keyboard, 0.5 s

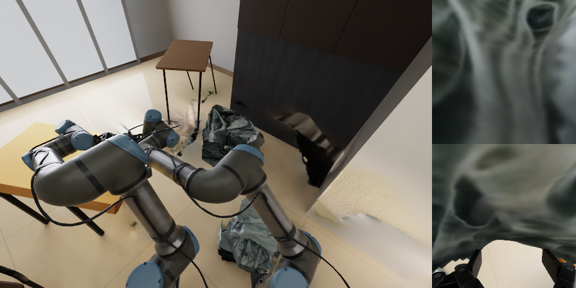R -364 827 670, -33 94 -7, -54 -13 83, 88. L -509 828 656, 43 90 12, 26 0 -96, 88. Camera 1515, 2 72 70, 100 -3 0

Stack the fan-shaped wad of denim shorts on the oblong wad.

R> d28 s7 L> d28 f1 s7
